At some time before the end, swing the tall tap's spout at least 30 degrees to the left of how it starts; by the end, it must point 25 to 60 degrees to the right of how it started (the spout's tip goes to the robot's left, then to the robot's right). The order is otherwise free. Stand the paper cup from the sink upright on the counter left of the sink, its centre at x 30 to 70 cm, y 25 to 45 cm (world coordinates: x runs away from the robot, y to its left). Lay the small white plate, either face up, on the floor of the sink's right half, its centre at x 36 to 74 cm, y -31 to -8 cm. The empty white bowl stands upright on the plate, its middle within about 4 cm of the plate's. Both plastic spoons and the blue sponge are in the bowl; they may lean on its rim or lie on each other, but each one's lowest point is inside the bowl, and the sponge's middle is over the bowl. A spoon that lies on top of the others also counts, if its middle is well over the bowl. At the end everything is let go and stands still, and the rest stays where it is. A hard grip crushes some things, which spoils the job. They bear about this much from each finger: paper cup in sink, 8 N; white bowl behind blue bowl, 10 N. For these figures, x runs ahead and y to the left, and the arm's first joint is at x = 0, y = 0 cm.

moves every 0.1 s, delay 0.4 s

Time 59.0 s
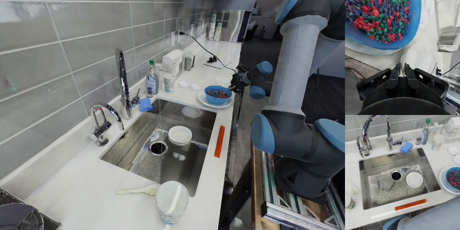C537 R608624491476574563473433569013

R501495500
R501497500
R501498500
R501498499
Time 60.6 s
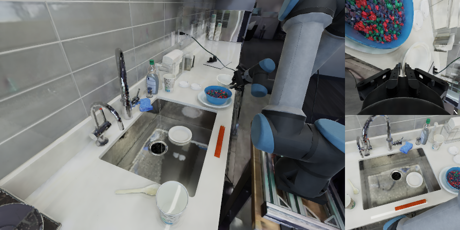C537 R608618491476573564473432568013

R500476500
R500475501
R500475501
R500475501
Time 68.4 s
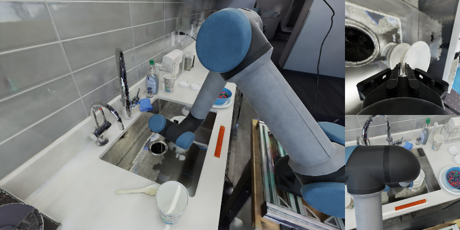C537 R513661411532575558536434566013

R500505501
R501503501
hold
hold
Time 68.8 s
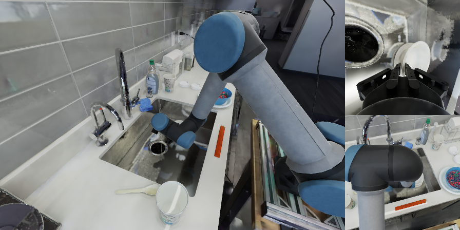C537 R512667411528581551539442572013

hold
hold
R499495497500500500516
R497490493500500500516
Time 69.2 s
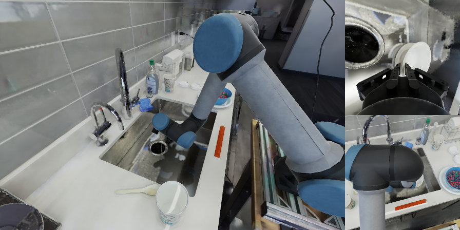C537 R512668411527582551539443572013

R495486492500500500516
R494481491500500500516
R494478491
R494476491
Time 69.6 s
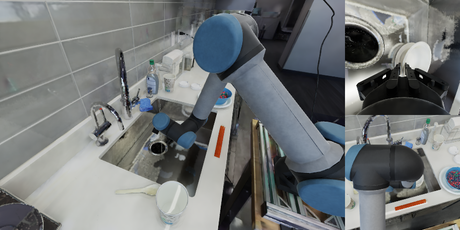C537 R513668411527582550539443572013

R494475492
R494475492
R495481494
R496486496
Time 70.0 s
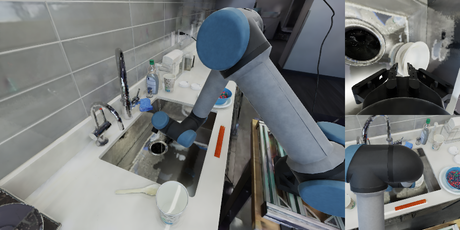C537 R512664409528582550539443572029

R497491497
R498494498
R498495499
R499496499
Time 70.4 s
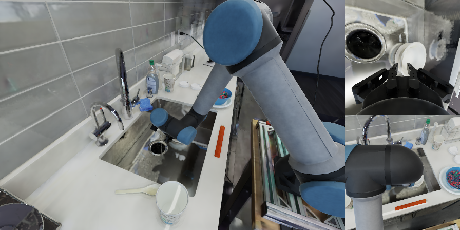C537 R511659407528582550539443572029

R499497500
hold
hold
hold
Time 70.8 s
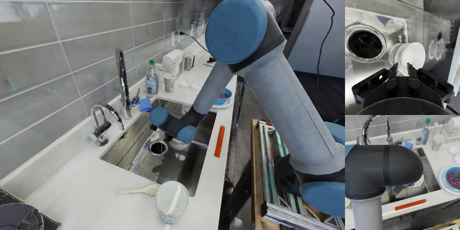C537 R510658407527582550539443572029

hold
hold
R492495488497497501500
R472478454491490503500
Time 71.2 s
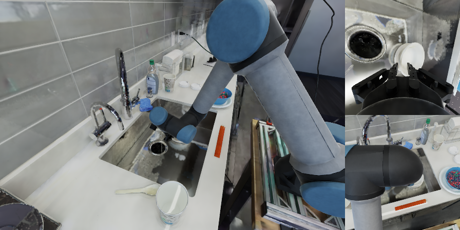C537 R510657407527582550539443572029

R451455404482481506500
R455458410484483505500
R451440368477476507500
R466453395482482505500
R472440365477477505500
R482454395483482504500
R490448381480480504500
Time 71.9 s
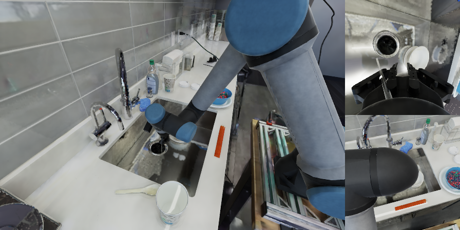C537 R500648388518589543531454583029

R497455395483483503500
R501466420487487502500
R502478447491492501500
R502488471495495500500
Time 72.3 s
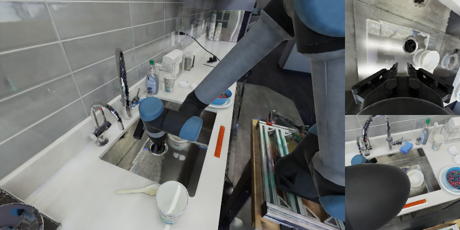C537 R493636360507595530518469594029

R501494485497498500500
R501498493
R501499496
hold
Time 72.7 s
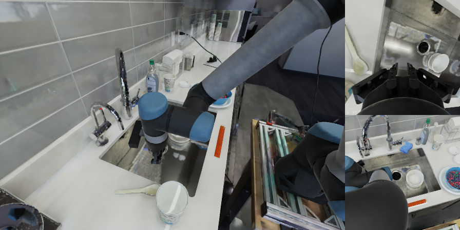C537 R493628341503598520509480598029

hold
hold
hold
hold
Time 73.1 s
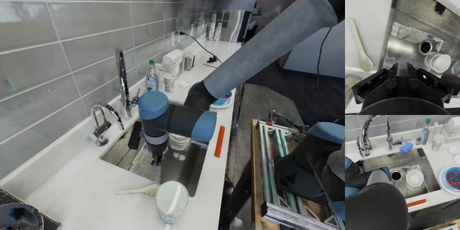C537 R493627339503598519508481598029

R480494474495494501500
R450480420484484501500
R437471391479478502500
R445474402481481501500
R462480428486486501500
R479488458492492500500
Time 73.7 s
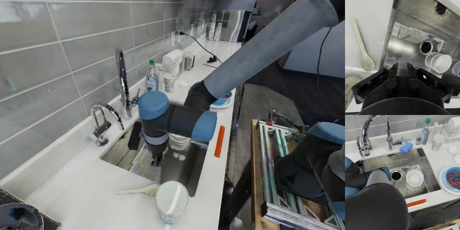C537 R491626336502599516505483598029

R490495479496496500500
R495498490
R497500496
R498501498
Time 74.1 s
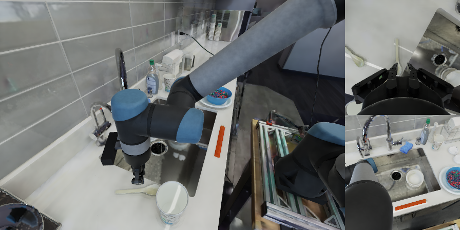C537 R479620315500600503491497600029

hold
hold
hold
R501500502
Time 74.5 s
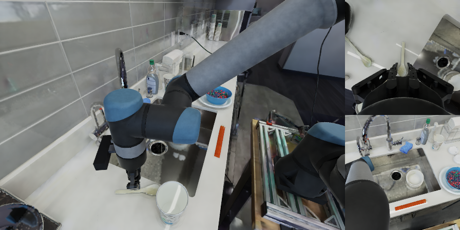C537 R477619311500600500489500599029

hold
hold
hold
hold
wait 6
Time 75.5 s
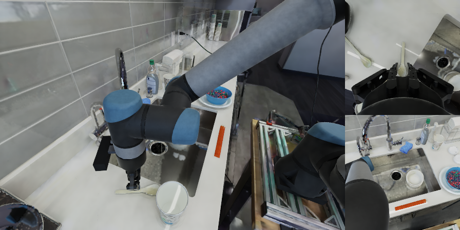C537 R477620312500600500489500599029

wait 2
R499513500500501500500
R499536501500503500500
R499548501500504500500
R500544501500504500500
R501532500
R501520500
R501511500
R501507500
R501505500
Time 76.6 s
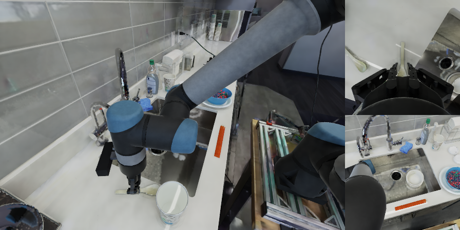C537 R477628312499600500491500600029

R501504500
R501502500
hold
hold
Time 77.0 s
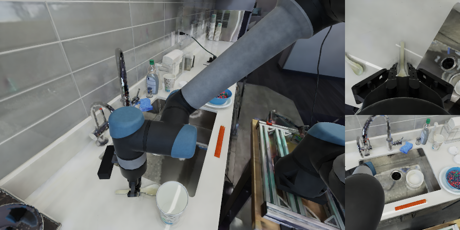C537 R477631312499600500493500600029

hold
hold
R500499500500500500472
R500499500500500500472
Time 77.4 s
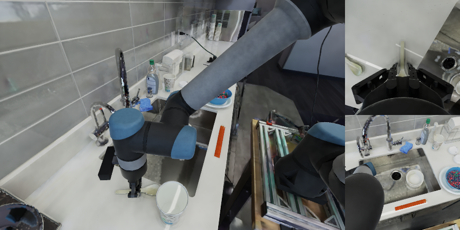C537 R477632312500600500493500600029

R500499500500500500472
hold
R500493500500500500484
R500487500500500500489
R499481500500500500489
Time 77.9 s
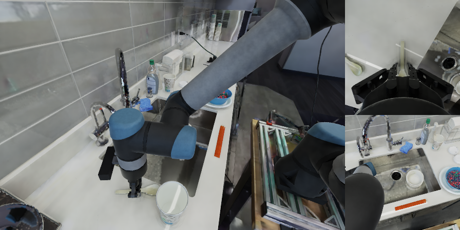C537 R477632312500600500493500600016

R499477500500500500489
R498475500
R498478500
R498483500
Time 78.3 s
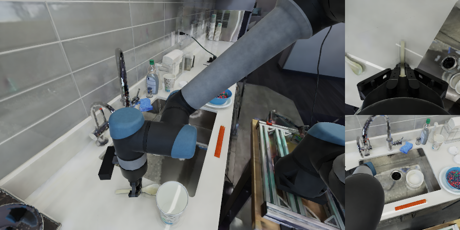C537 R478630312500600500493500600011

R498489500
R498493500
R498495500
R498496500
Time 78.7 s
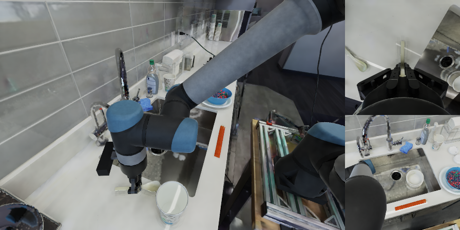C537 R478626312501600500493500600011

R498498500
hold
hold
hold
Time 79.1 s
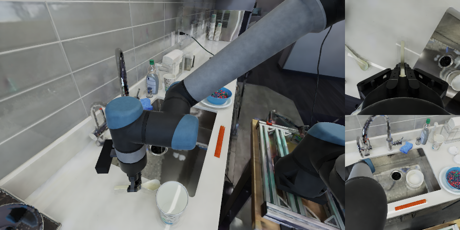C537 R477624312500600500493500600011

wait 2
R501503513501504501490
R504508547505515502490
R514514597510532505490
R531519649517550507490
R530516631515544506490
R527511599511534505490
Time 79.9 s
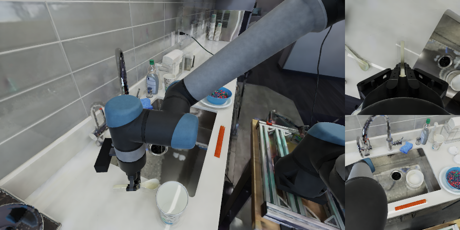C537 R477623313500600500494500600011

R545511619514543506490
R571510645519555508490
R565508625516548507490
R553505594513537506490
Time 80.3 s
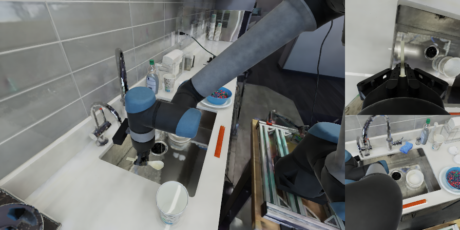C537 R482628344497599513529488595011

R571503600515543507490
R590500606518549508490
R578500588515541506490
R585498584516542506490
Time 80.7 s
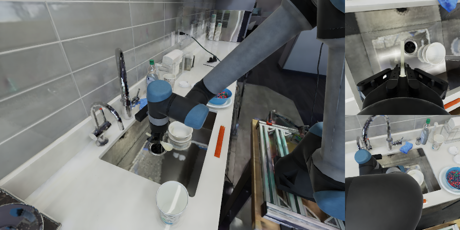C537 R495630373499596527563480575011

R571497563513534505490
R552497543509524504490
R534498526506516502490
R520499513503508501490
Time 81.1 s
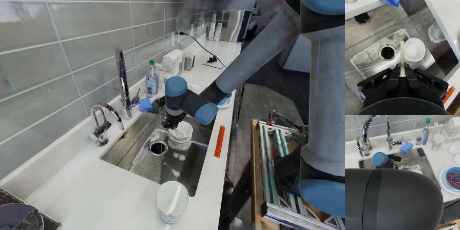C537 R512630396505592538586476546011

R511500506501504500490
R506500502
R503500501
R502500500
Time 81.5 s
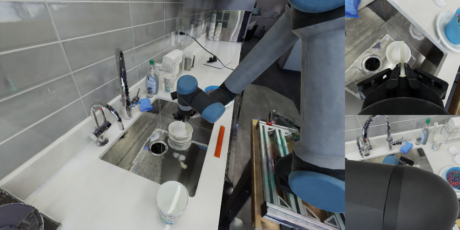C537 R524629406510589544594476526011

hold
hold
hold
hold
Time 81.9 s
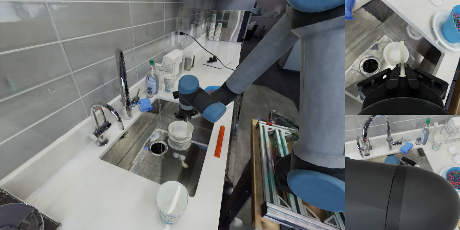C537 R525629407511589544594476525011

hold
R498503503500502501490
R494512511501508503490
R489525522502516506490
R485541535503525510490
R482556545504534512490
R482569552505539514490
R484578553505542515490
R487580550506541515490
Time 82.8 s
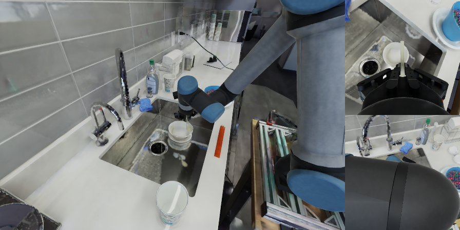C537 R524633410512589543596479517011

R491575543505537513490
R494560532505529510490
R497541521503519507490
R498525513502511504490
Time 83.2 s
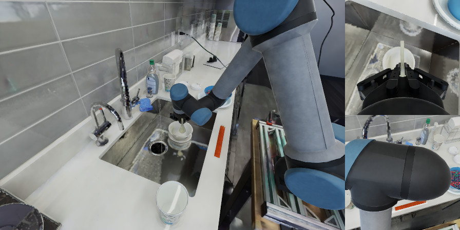C537 R520649422516589542598490484011

R499514507501506502490
R500507504501503501490
R500504502
R500503501
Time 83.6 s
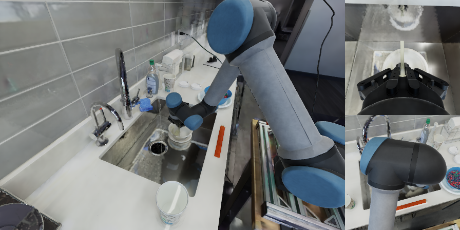C537 R519662429518589542593499462011

R500502501
hold
hold
hold
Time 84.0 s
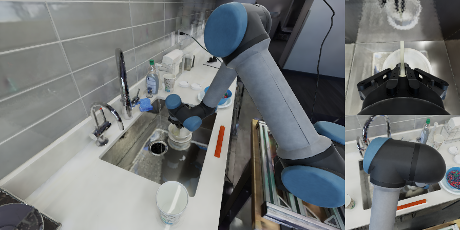C537 R519664430518589542592500460011

hold
hold
R499494499499500500517
R499488498499500500517
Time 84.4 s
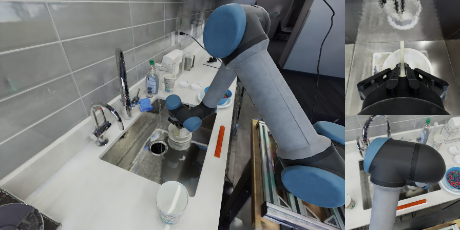C537 R519664430518589542591500460011

R498482497500500500517
R498478496500500500517
R498475495500500500512
R498474494
R497474494
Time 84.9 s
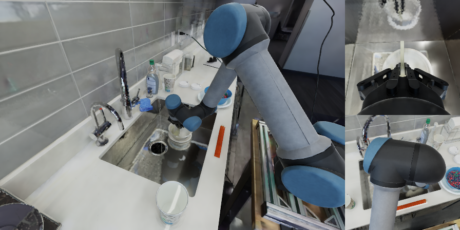C537 R519663430519589542591500460016

R498479495
R498485496
R499490497
R499494497
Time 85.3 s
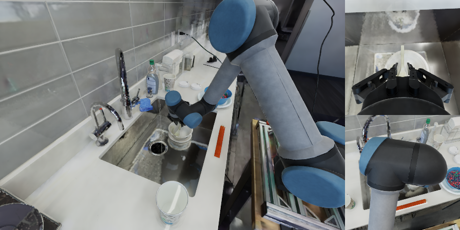C537 R518658429519589542591500459028

R499496497
R499497498
R499499498
hold
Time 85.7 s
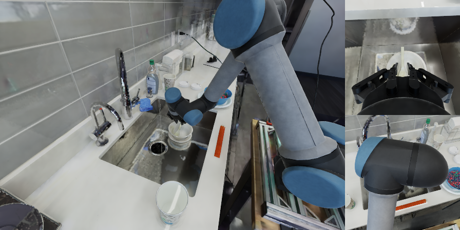C537 R518654428519589542591500459028

hold
hold
hold
hold
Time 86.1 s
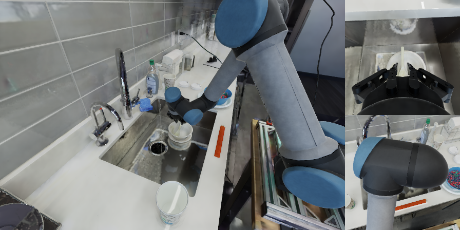C537 R518653428519589542591500460028

R497498496500497499500
R487490481498489496500
R473479459497478491500
R459465432495464485500
R449453405494452480500
R458460418495459483500
R459453402495453480500
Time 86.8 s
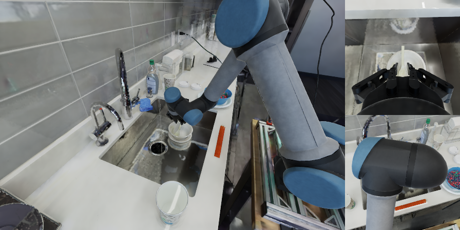C537 R517653426518589542593499463028

R463448389495448477500
R473458409496457481500
R477453398496452479500
R484452394497450478500
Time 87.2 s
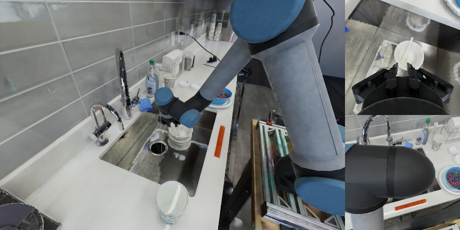C537 R505642405516588544598483499028

R490451391498449477500
R496455399499453478500
R500465420499463483500
R502477447500475488500
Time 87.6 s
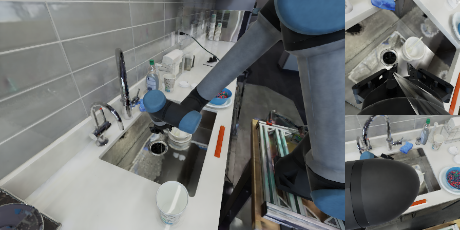C537 R497631381513588547587467537028

R502486469500485493500
R501493484500492496500
R501496493500496498500
R501498497
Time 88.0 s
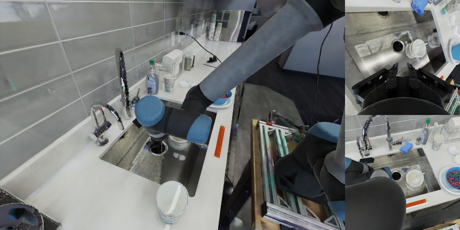C537 R496621358510586550561455565028

hold
hold
hold
hold
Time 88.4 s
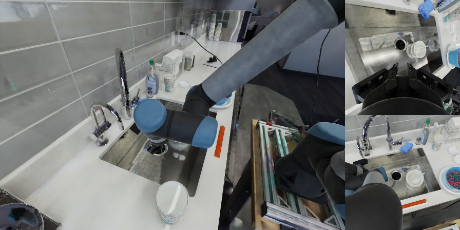C537 R496620354509586551555453569028

hold
R497501497499499500500
R490502486496494498500
R481504470493486496500
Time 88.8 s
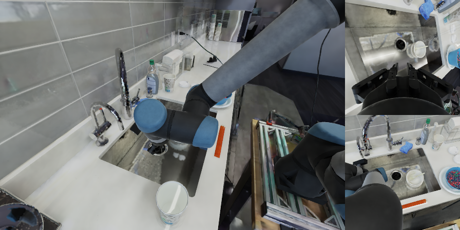C537 R497619354509586551554453569028

R469506449488477493500
R460508428484467491500
R454509407481459489500
R451508389478452488500
R453506374476446488500
R465504399481458491500
